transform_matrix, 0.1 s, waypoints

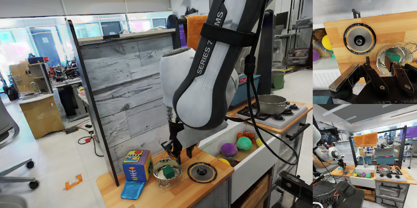R 622 180 178, 14 -7 -99, 3 100 -7, 42. Camera 245 434 538, 85 -41 -33, -48 -86 -14
matrix: -0.990 0.026 0.139 0.622 0.017 0.997 -0.071 0.180 -0.140 -0.068 -0.988 0.178; gripper: 0.042

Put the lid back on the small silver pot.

matrix: -0.999 -0.023 0.029 0.597 -0.023 1.000 -0.009 0.141 -0.029 -0.009 -1.000 0.184; gripper: 0.043
